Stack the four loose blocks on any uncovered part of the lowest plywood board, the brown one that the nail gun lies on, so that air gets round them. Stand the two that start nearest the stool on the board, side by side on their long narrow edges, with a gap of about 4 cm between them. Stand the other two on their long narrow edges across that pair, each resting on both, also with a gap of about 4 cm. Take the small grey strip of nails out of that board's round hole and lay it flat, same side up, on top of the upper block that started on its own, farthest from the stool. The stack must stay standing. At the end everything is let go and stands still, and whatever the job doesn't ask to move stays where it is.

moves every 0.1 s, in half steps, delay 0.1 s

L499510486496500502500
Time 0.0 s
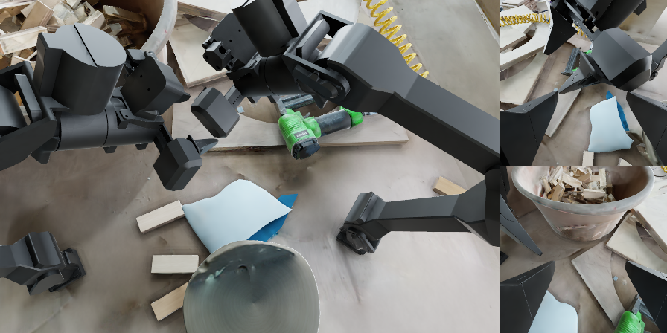C567 R486609332437566541554499584086 L483605312567562541552501415085

L498538452486502505500
L492578409475506510500
R502496500 L475616375466506519500
R502494500 L453634361463506527500
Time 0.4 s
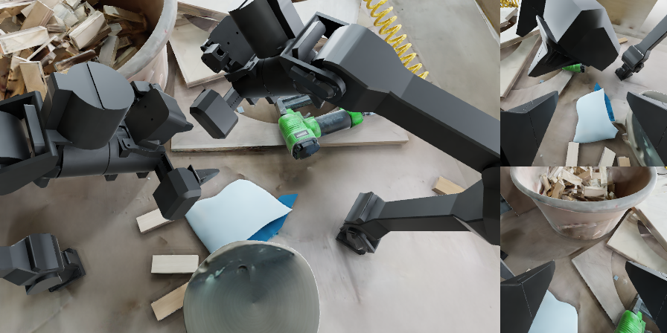C567 R485610332438567541554499584086 L483616295566569529548490413085

L432640365467504531500
L417636382475502534500
L412620408483500531500
L423594437490500525500
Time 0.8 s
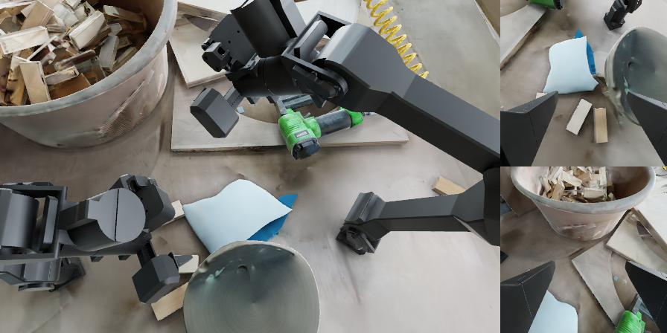C567 R486610332438567541554499584086 L471638273554583514549483414085

L449560467494500518500
L475526490499500510500
L490510501
L494506501
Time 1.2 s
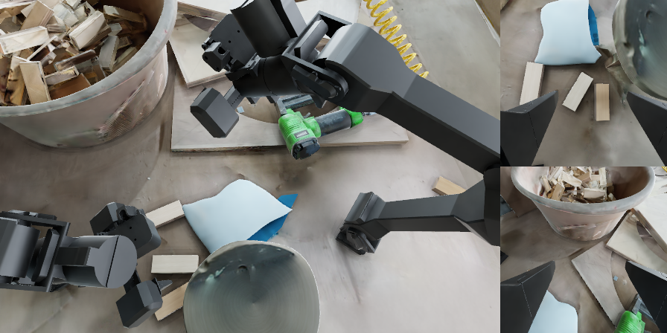C567 R486610332438567541554499584086 L463647266546588510550483415085

L494506503
L494508503
L494508503
L496504502
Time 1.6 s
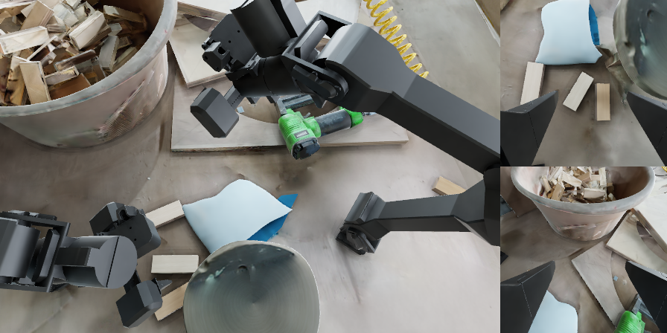C567 R486610332438567541554499584086 L462648266546588510550484415085

L496502502
hold
hold
L501506492
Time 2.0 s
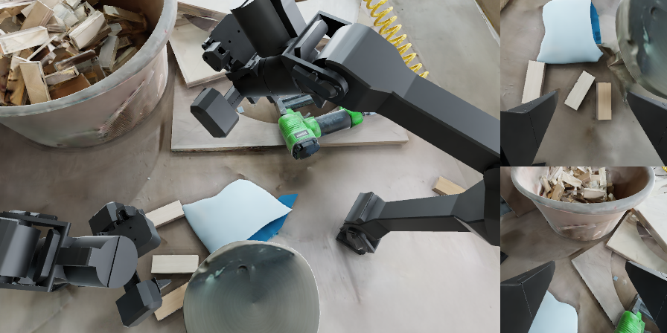C567 R486610332438567541554499584086 L462648266545589511550484415085

L502518476497500506500
L502538456497500512500
L498552440499500516500
L490558433502500518500
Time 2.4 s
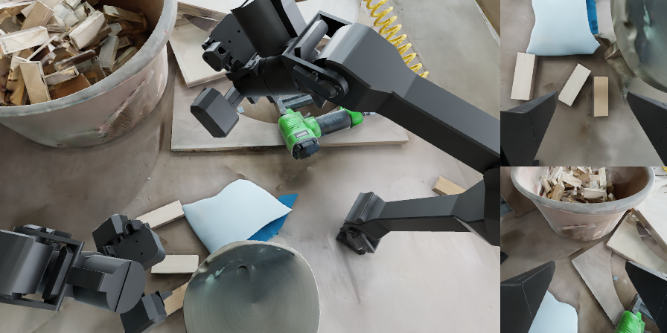C567 R486610332438567541554499584086 L462653260540591509550486415085

L482558432505500516500
L477554440507500513500
L478544454509500509500
L484526472508500505500
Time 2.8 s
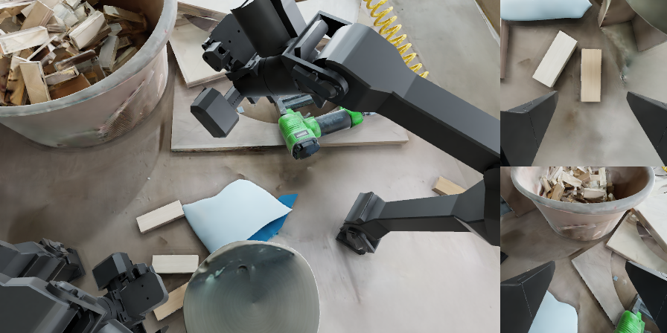C567 R486610332438567541554499584086 L458666246530594514552496414085

L493510489
hold
hold
hold
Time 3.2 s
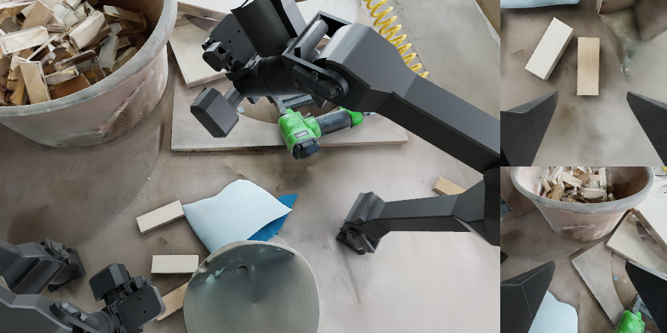C567 R486610332438567541554499584086 L457667245529594515552498414085

hold
R500510498513492495460 L500510502498500500466
R501516494525484492460 L499522506498500500466
R501524492531480491469 L499528508500500500481
R501522492531480493491 L499528506
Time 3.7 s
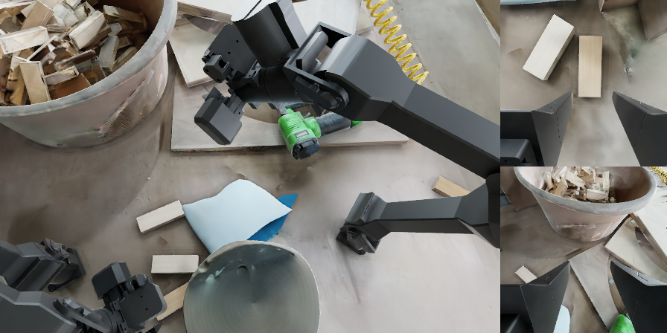C567 R486612331436564543547488587040 L457669246529594514552497414049

R503522494531480491507 L500530504
R501522494531478491500 L502528502
R501522492531478491500 L504528502
R501522492531480491500 L506528503
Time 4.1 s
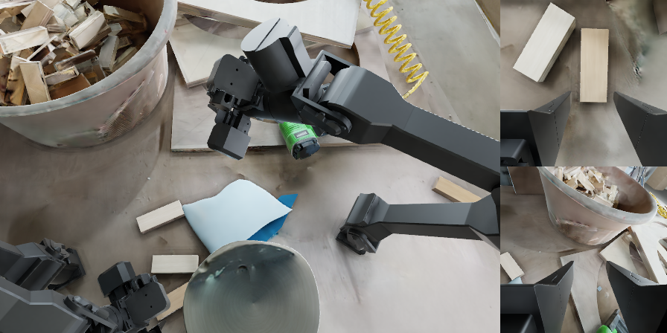C567 R486617330433558546533467589039 L458675246529594515552497414051

R501522492531480491500 L502518500500502500470
R501522494531480491500 L500506500498502500470
R503522494531480491500 L498502500500500500485
R503524492531480491500 L500500500500500500492
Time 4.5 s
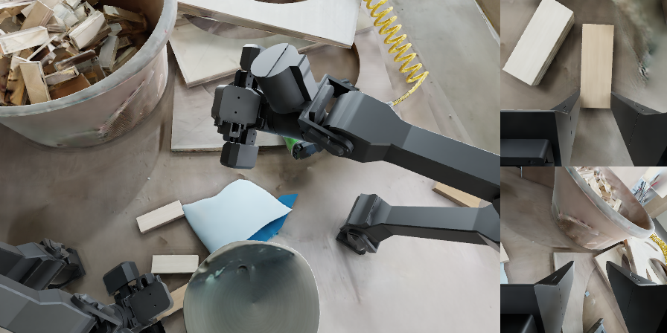C567 R486621329430552548518447583039 L458678247530594514551497414031

R501522492531480491500 L500500500500500500492
R501522492531480491500 L500500500500500500492
R501522492531480491500 L496490500
R501524492531480491500 L496478498
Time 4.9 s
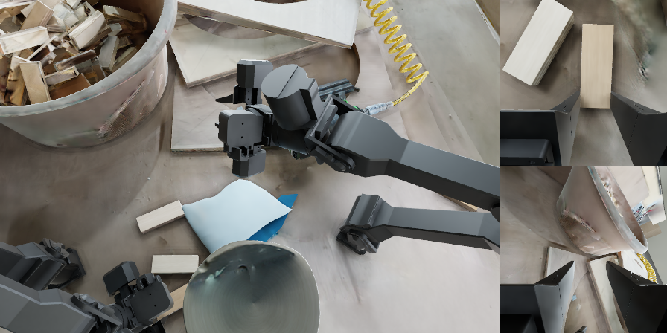C567 R487625327425546548502430571039 L458678247530594514551497414031

R501524492531480491500 L498472500
R501524492531478491500 L498472500
R501522492531480491500 L497474506498498500490
R501522492531480491500 L497474508498498498490
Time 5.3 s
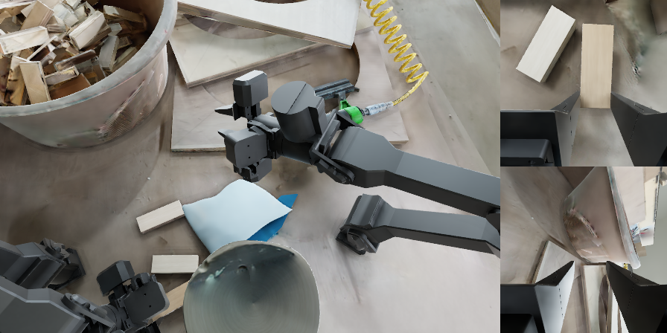C567 R487630326421540546488416553039 L457673247529594514551497414031

R501522492531480493500 L499478514498496496490
R503522492531480493500 L500480518496496496490
R502514496519488494500 L501488512
R501512494517488494500 L501492512498498498490
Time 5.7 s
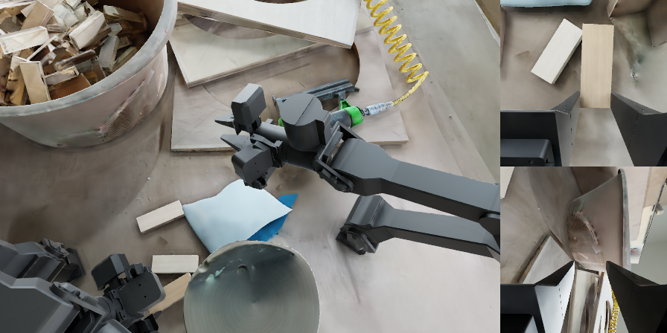C567 R487634324416535542478408533039 L457669249531594513553494415030

R501514494519486494500 L501494516498496498490
R501516494521486494500 L501492516
R500514496518488496500 L501494514498496498490
R500514496516490495500 L501494514
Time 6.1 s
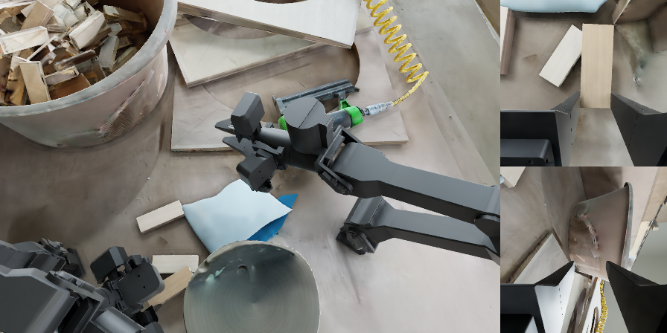C567 R487637323414533539472406518039 L457667252532594513555493417030

R500514496514490495500 L501496514498496496490
R501512494514490495500 L501496512
R500512496513492495500 L499498512498498498490
R500510496513492495500 L501498512
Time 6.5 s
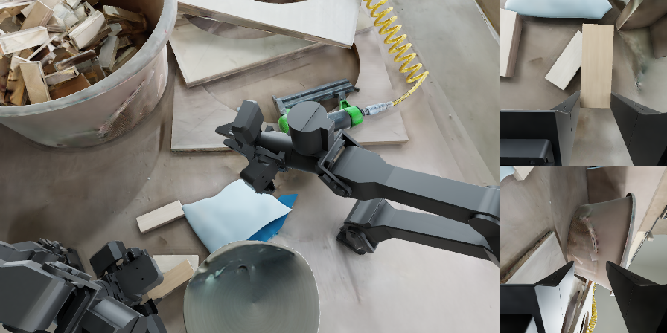C567 R487638323412532536469405508039 L457667255534593513557491418030

R500510496510492497500 L501498510498498498490
R500510496508492497500 L499496508
R500510496508494497500 L501496508498498498490
R500506498510494497500 L501498508
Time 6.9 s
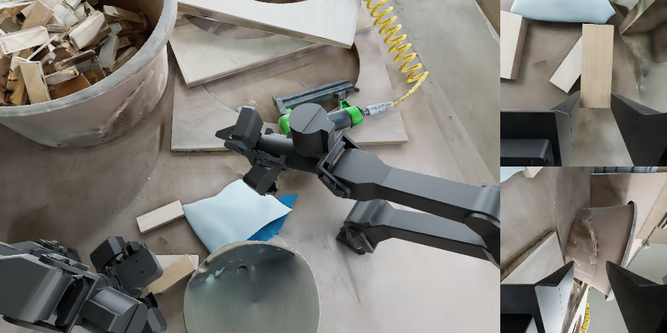C567 R487640322411531534467406498039 L457666257535593512558489419030

R500508498510494497500 L501498508498498498490
R500510498510494497500 L499498508
R500508496510492497500 L501498508498498498490
R500510496508492497500 L501496508
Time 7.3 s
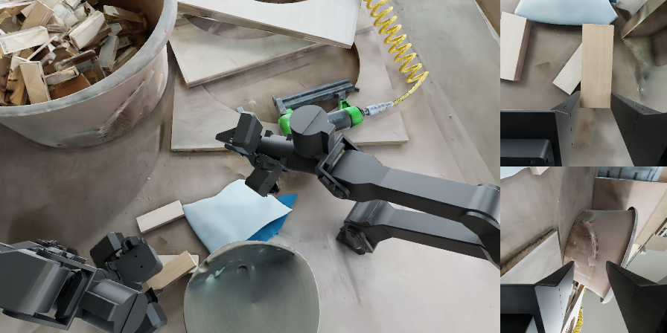C567 R487641322410530532465407491039 L457666258535593512558488420030

R500510496510494497500 L499498508498498498490
R500510498511494495500 L501496508
R500506500506496497500 L499498506
hold
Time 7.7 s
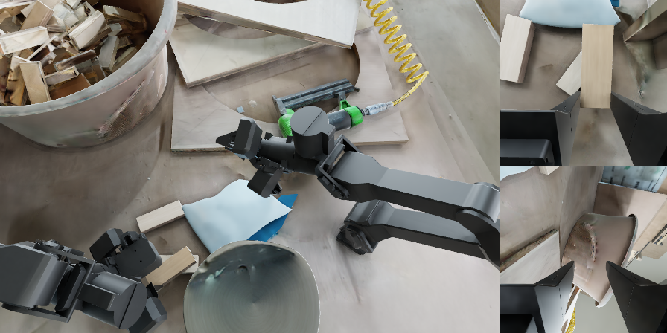C567 R488643321409530530464408483039 L457665260536593511559487421030

hold
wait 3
L504500502500498498490
L513496511498496496490
L526490526499494494490
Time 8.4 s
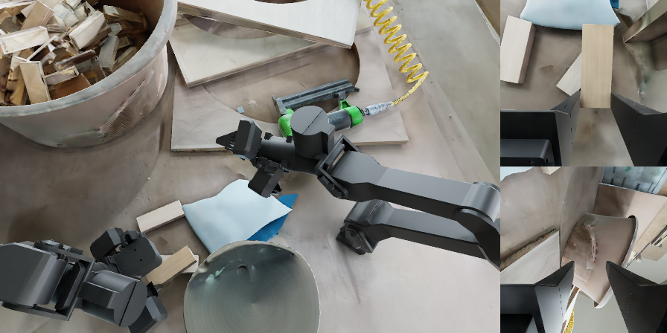C567 R487643321409530530464408482039 L458665261537592512560485421030

L538486542499492490490
L545482556501490488490
L548478571503488486490
L546472587506488482490
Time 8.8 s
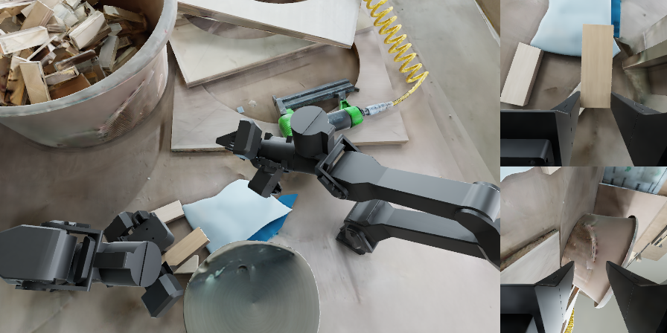C567 R488643321409530530464408482039 L466661272543589515564481425030

L541470602510486481490
L530468611514486483490
L519466616516486483490
L507468615517486486490
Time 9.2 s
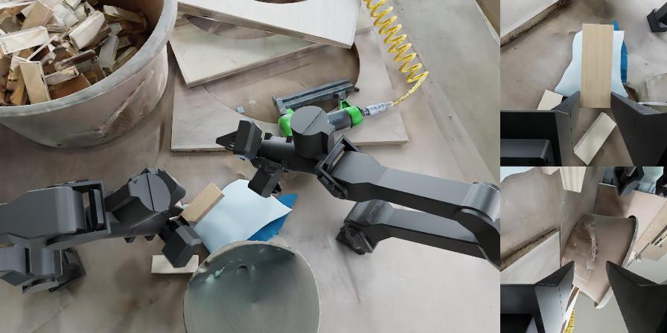C567 R487643321409530530464408482039 L473655294552581527569479430030

L498472606517488490490
L492474590517490492490
L490478567513492495490
L492488541508496497490
